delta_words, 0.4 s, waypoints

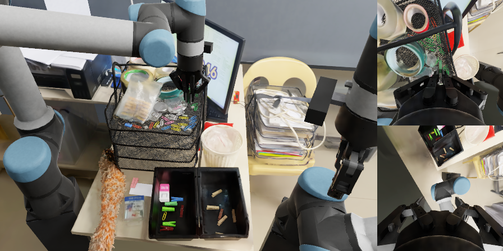R 271 384 294, 8 100 -1, 50 -3 87, 85. L 11 519 698, 0 100 -4, 94 -2 -34, 7. Camera 794, 1 68 73, 100 -2 0

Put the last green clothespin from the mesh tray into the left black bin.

R right 0 L left 48 up 20 near 141 tipaway 1 cw 25 close 7
